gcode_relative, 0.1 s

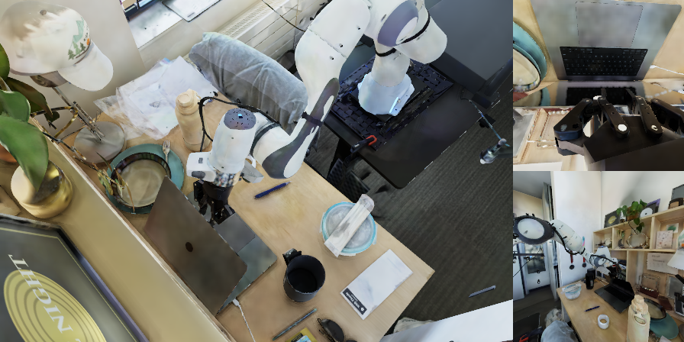R 792 15 203, 45 5 -89, -3 100 4, 35. Camera 930 389 1219, -29 -34 -89, -75 67 -1

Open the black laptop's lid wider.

G91 G1 X4.2 Y0.1 Z1.2 A-0.1 B0.1 C0.1 S35.7
